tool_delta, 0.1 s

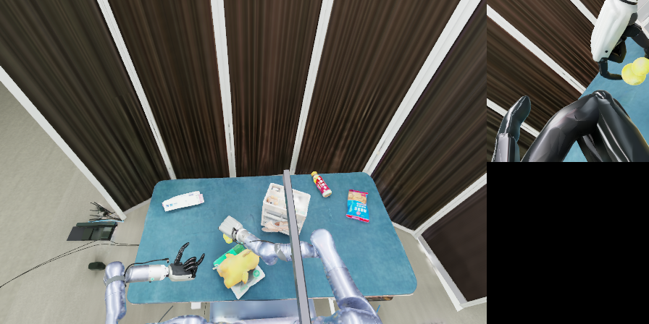R -99 1143 475, -23 96 -14, -76 -8 64, 49, tips -18 90 119, -31 130 139, -33 83 83, -47 78 71, -63 78 62. L -228 1034 364, 34 2 94, 63 74 -24, 83, tips 18 77 131, 28 145 138, 35 82 82, 45 77 65, 61 80 55. Camera 1289, -2 78 63, 100 3 0

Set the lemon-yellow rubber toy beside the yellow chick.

R503504523503501495451t500500500 L500500500500500500498t500500500i500501500
